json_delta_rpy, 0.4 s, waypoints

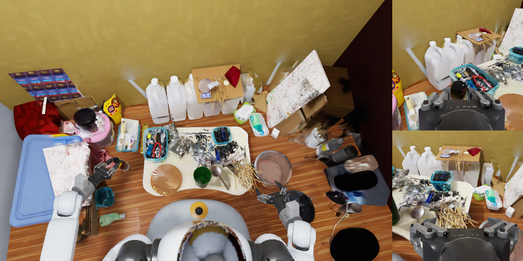R 299 -321 459, 78 22 -59, 27 -96 1, 102. L 411 404 476, 77 -41 -49, -47 -88 0, 34. Camera 46 39 1593, 43 -2 -90, 0 -100 2

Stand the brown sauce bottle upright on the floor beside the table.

{"left": {"position": {"x": 9.2, "y": 29.3, "z": -67.1}, "rotation": {"roll": 0.0, "pitch": 0.5, "yaw": 7.3}, "grip": 0.00}}
